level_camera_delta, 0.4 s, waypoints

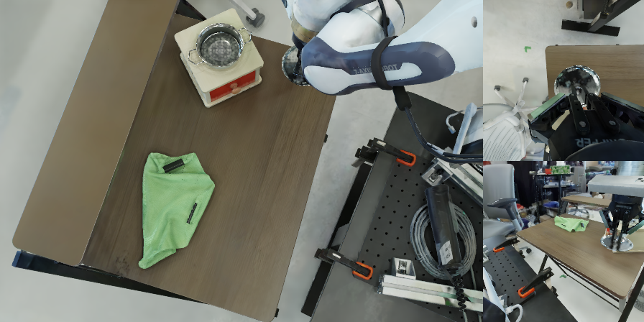R 130 981 431, 1 100 -1, -28 0 -96, 17. Camera 1102, 0 98 21, 100 0 0

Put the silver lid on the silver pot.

R446429506500499502483
